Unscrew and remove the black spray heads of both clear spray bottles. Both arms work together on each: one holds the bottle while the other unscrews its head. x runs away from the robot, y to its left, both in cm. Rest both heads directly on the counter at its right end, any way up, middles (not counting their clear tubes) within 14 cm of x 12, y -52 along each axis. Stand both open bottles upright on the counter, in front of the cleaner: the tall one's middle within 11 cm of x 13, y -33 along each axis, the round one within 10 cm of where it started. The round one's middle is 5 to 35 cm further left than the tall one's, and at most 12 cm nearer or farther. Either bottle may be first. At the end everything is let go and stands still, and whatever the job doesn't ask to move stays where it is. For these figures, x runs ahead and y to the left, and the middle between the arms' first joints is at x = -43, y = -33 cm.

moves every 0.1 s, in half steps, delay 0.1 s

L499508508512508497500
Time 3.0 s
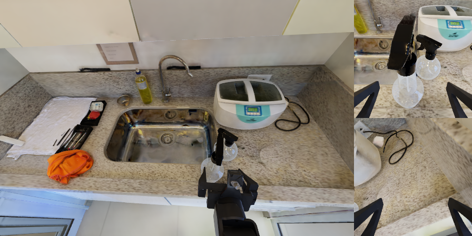C552 R639609274507563577582540460099e622631181 L525608282508539592600499492099e504631173

R496500500 L497516518526514494500
R496500500 L483542519524516496500
L477556518520514497500
L477550520522514499500
L483546519524516496500
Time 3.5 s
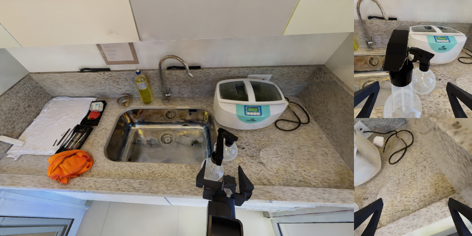C552 R639609274507563577582540460099e622631181 L527609287523513596597496477099e499630170

L479548517520514499500
L479546515514510497500
L483536515512508497500
L487524511506506500500
L487518511506504502500
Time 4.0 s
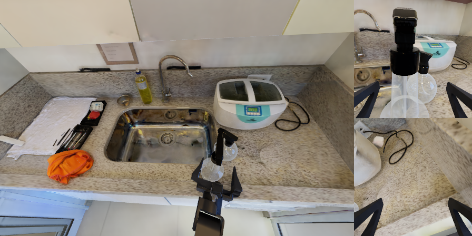C552 R639609274507563577582540460099e622631181 L525616290533494594594497466099e492628170

L491506513512506499500
L491512515512508499500
L489516515512508499500
L489516513508506501500
L491514509
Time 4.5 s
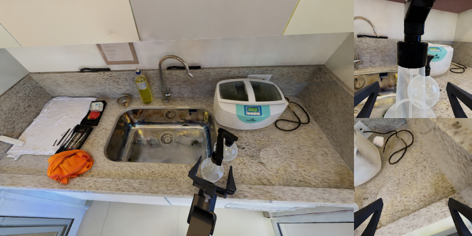C552 R639609274507563577582540460099e622631181 L524618292538483591592498461099e490627173

L494506504
L496498502
L496498502
L496498502
hold
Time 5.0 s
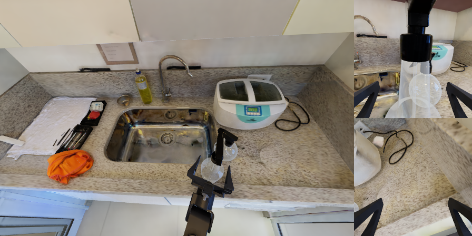C552 R639609274507563577582540460099e622631181 L523619293539483591592499461099e489626174

hold
hold
L500500500500500500460
L500500500500500500460
L500500500500500500460
L500500500500500500460
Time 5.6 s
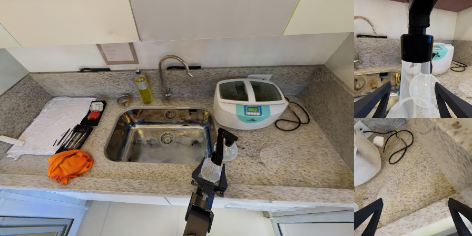C552 R639609274507563577582540460099e622631181 L523619293539483591592499461057e488626174

L500500500500500500460
L500500500500500500463
L500500500500500500464
L500500500500500500464
hold
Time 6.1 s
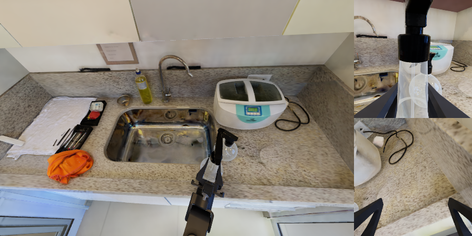C552 R639609274507563577582540460099e622631181 L523619293539483591592499460036e488626174

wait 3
R472488506504494504470 L494472494504500504490
R445476512509490507470 L489444491509500507490
R421464515513484511483e503496516 L487422485513500509490
R437470514511488509500e525496514 L491430483512500505490
R449468511510488501500 L493440492514500507490
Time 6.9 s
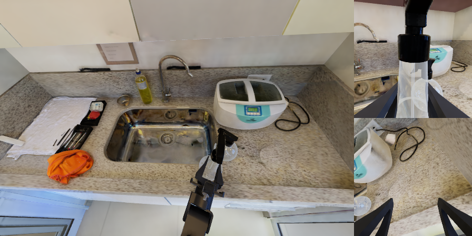C552 R629606275498560580582547467068e621631182 L522612293540483590591505460036e486625174

R449466513510488503500 L496446502519500511490
R427460517513484509500e510494527 L494440506521498517490
R441468512511488509500e526494524 L499444508517500511490
R445470510508488503500 L503444512519502509490
R449468511510488505500 L501448518521500513490
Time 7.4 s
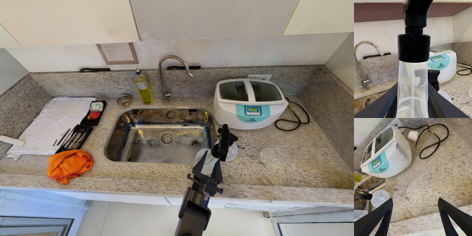C552 R616599278488553584581554478069e624630186 L520603294541477588591519462036e483623177

R429460517513484509500e508490532 L498446524523500515490
R441472510509488507500e522490529 L499462518517500509490
R445472510510488503500 L499476518513500509490
R447474511510488505500 L501482520515500513490
R429468513511484509500e504486536 L500474526519498515490
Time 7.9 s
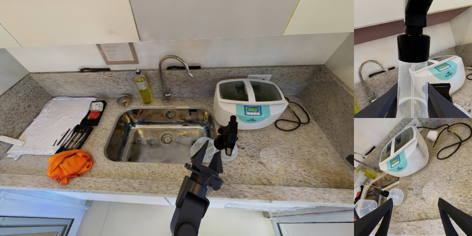C552 R604592281478545586579560489069e625628192 L520595298545469584587535466036e481621183

R439474512507488508500e516486537 L497474520513498509490
R445476512500488500500 L503480516513500509490
R449482515492488499500 L507484516517500513490
R429474519490486503500e499464574 L508482524517500515490
R441478516494490504500e512468563 L503482518513500509490
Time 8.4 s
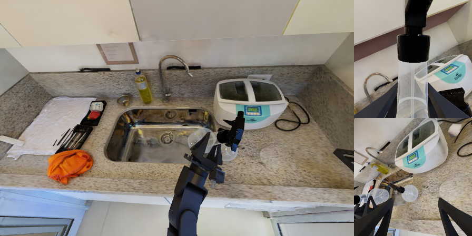C552 R591585283467542584576565498069e625624201 L521591303549464579582550472036e480619190

R439478512496486498500 L505484516513498509490
R445488514492488499500 L513486515517498513490
R431478518492486501500e492456565 L519482519519500513490
R441480512492488505500e504460558 L513482515513500509490
R445478514496488498500 L515486515513500509490
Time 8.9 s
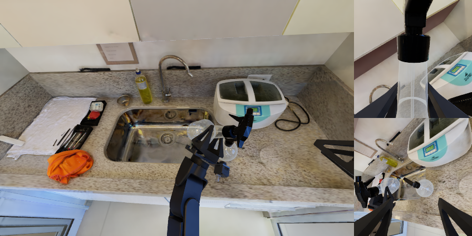C552 R576578285456544578573569502069e624616215 L523588307552460575576562480036e479617196

R443482516492488501500 L521490517517500513490
R427478517488484503500e482450557 L526488522517500513490
R437478510492488505500e493454551 L519486517512500507490
R449478513496490498500 L523490515512500507490
R441484512490488501500 L531494514517500511490
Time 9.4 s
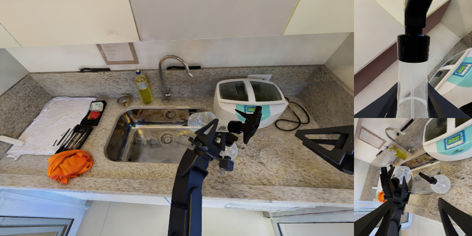C552 R563572288447547570570571506069e621606227 L527586311557458570567573489036e480614202

R425476515490486503500 L539492519517502511490
R438478508494488502500e484454539 L533490514512502505490
R457508523496496500500e500470524 L518492507
R478528537500502494500 L510496501
R480544537494502496500 L512496499
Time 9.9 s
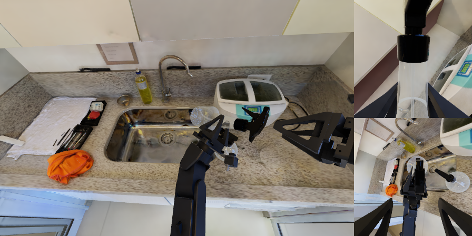C552 R550568291440547564568573510069e617598233 L530586314561457567561579496036e482613207

R485532523494502498500 L512494497
R479524515e503492508 L512492497
R481516517e509486511 L510494497
R489516521 L506496500
R497520520 L502496500
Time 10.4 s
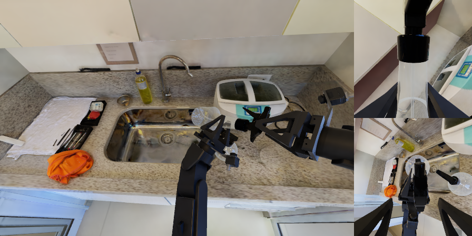C552 R545572296439548563567574508069e616598234 L532586314560456566562579496036e483614207

R493522516 L502496500
R491518513e511488509
R491518513e513486511
R495514516502500494500
R505516518
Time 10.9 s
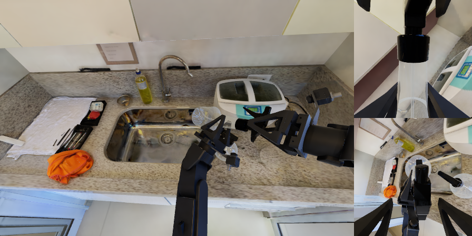C552 R542574298439548563567574509069e616596235 L532586314560456566562578496036e483614207

R505516510
R504512506e512492507
R504510506e512492507
R510508507
R511506509
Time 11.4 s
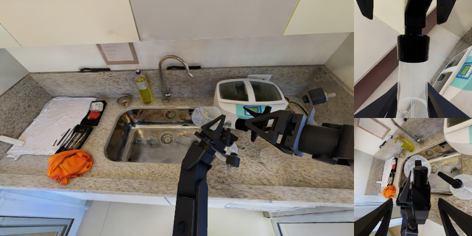C552 R541575299439548563567573509069e617596235 L532586314560456566562578496036e483614207

R506506506
R504504504
hold
hold
hold
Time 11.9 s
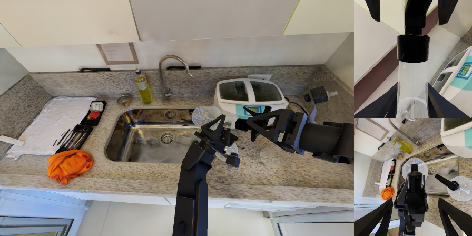C552 R543576300440549564568572508069e618595236 L532586314560456566562578496036e483614207

hold
hold
R500500500500500500460
R500500500500500500460
R500500500500500500460
R500500500500500500465
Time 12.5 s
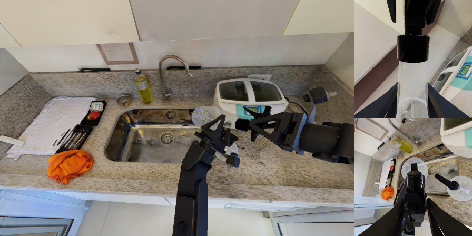C552 R543576300441549564569572508027e618595236 L532586314560456566562578496036e483614207

R498500500500500500480
R498500498500500500481
R498500498498500500481
R498500498500500500481
hold
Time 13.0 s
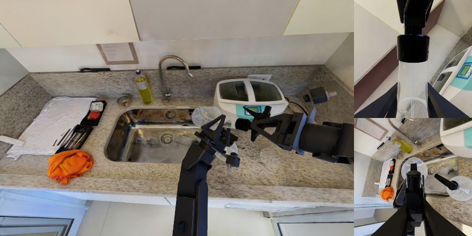C552 R543576300441549564569572508019e619595236 L532586314560456566562578496036e483614207

hold
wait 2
R498500500526476470490
R498500498554452442490
R508504501567446425490 L504504500
R506504502569446425490 L504506500
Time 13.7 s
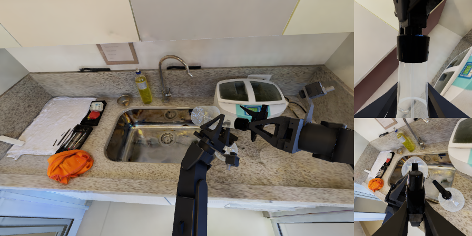C552 R542576300439548563579547540019e628588240 L531585314560455567562578497036e483614207

R504502502567446425490
R506504502567446425490 L500504502
R504504504567446427490 L494508506
R504504504565446428490 L491510511
R504502506543466451490 L489512513
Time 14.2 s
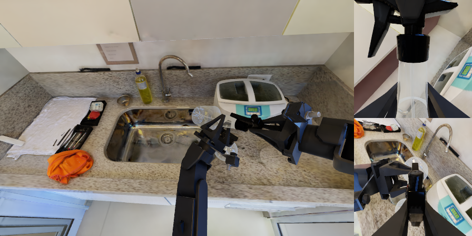C552 R542576299439549563549460578019e644566247 L531586314560455566562578497036e483614208

R504500506522484474490e506466506 L489512513
R504502504511492489490e504496500 L487514511
R504502504 L490514507
R504500504 L490510507
R504500504 L490508507
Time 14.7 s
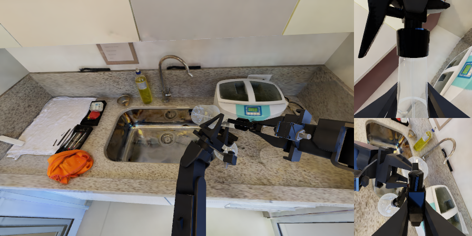C552 R541576299440549563529440575019e646557249 L531586316561455565562578496036e483613209

R504500504 L490508507
R504502502 L490508505
R504500502 L490508505
R504500502 L494506502
L494504502
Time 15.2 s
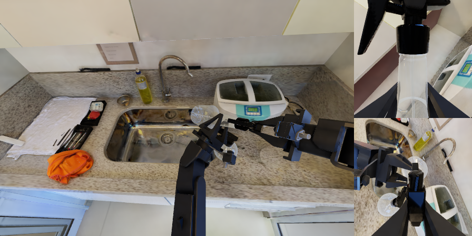C552 R542576299440549563529440575019e646557249 L530587316561455566562578496036e483613209

hold
hold
R502500500477520524490 L481518519491506509490
R502498500455538547490 L464534536483512517490
R492500495457532547490 L451532541485508517490
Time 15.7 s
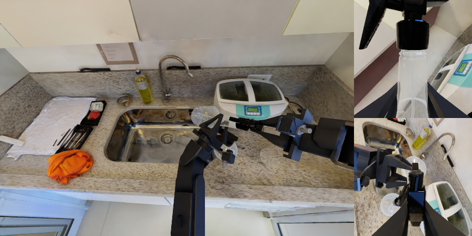C552 R543577300442550564542451577019e645560248 L531590318565460564560580490036e482611211

R481490491459532551490 L435526546487506519490
R477486487452538559490 L443528550483512521490
R468490476459526551490 L453524545485508519490
R466490474459526551490 L447524548485508517490
R475482484452536557490e428574475 L449538549481512519490
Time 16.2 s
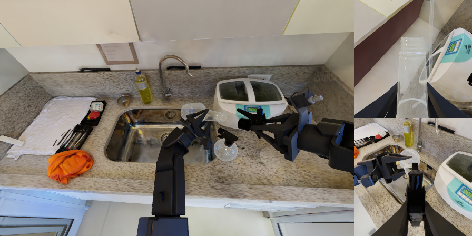C552 R546579302444551565578505563019e640579243 L521595328577477560545585475036e476598222

R471482480459528553490 L451534553481506517490
R483470459474514536490 L462510537489500511490
R515454447484510525490 L481506515492498507490
R524438444491506523490 L492506505494500504490
R530444444489508523490 L496498506
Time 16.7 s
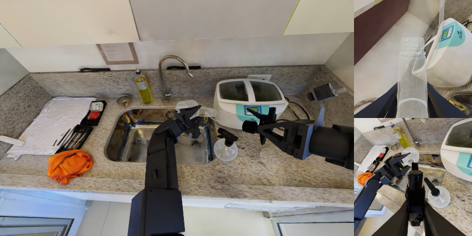C552 R547575296443552564582545537019e631589239 L516599336582490557535586464036e476587232

R539452447487512521490 L497490512
R535452450489508521490 L501488512
R530478470496514524490 L477496489491496489490
R532506494498524526490e496548468 L456508467480494475490
R532538496492526529490e489568453 L445514449478494473490
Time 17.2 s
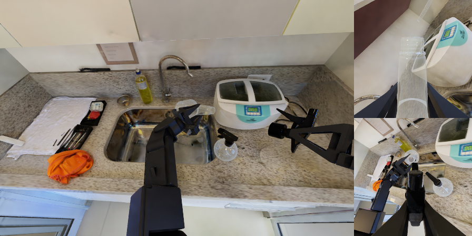C552 R557568288444548568577561521019e633592237 L515599336581489558540582459036e475586231

R530536494492524529490 L438516444478492475490
R538528496494526530490 L456502445480492475490
R540524495494526532490 L474498444482494473490
R540522495494526534490 L484498439482494473490
R546520497496528532490 L482502437480494475490
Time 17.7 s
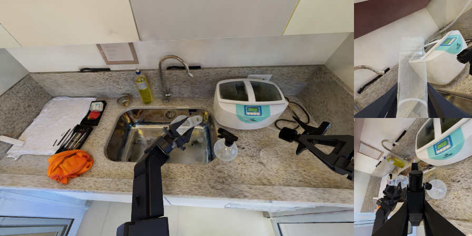C552 R570579290454541579564577498019e631609223 L504603325572484568563557447036e469596216

R552518497498526530490 L486498437482496477490
R556514494502524528490 L488496445485494479490
R544508495503518522490 L493490456491496485490
R544506493503516522490 L509496453491498487490
R552504495503516522490e493524456 L519498447489498485490
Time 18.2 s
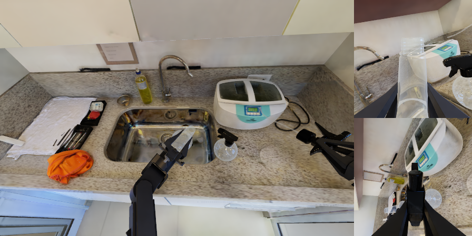C552 R585585291466533588548587486019e626621208 L500605313564483575575534443036e468606201

R564508494503520522490e497524454 L528500436491500481490
R568510496505520520490 L546506435491500483490
R574514497503522520490 L558500438493498486490
R572518497501522520490 L568494437495500486490
R536504498503512516490e499510478 L549490457499502492490
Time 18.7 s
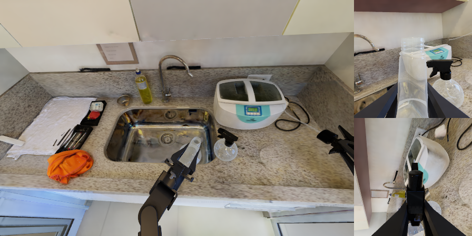C552 R602589291479527594532593481019e625626197 L508608300559484579581516443036e473615187

R530508498503512516490e495508478 L548490463499502492490
R540514501505516514490 L552490463495498490490
R558528502501522518490 L573490449495500486490
R530524502497514516490 L557500458497502492490
R517530517497510512490e500502494 L554494472499500492490
